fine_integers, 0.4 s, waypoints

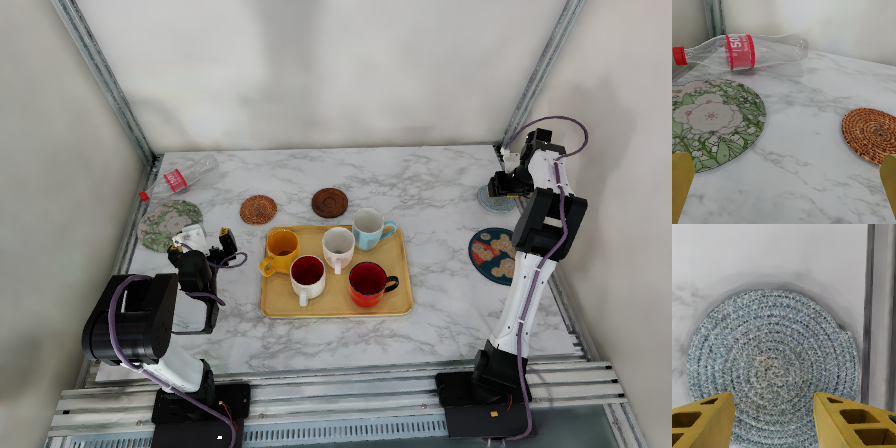R 523 -495 37, 32 1 -95, 0 -100 -1, 40. L 363 333 103, 96 20 -21, 22 -97 10, 93. Camera -166 36 897, 57 -4 -82, -5 -100 1
52271,-49537,3704,-30884,56,-5107,4014,36343,33263,10346,-23688,-3663,-19289,9300

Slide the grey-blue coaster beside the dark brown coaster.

52879,-49759,4391,-30896,34,-5566,3970,36348,33267,10362,-23683,-3665,-19295,9300
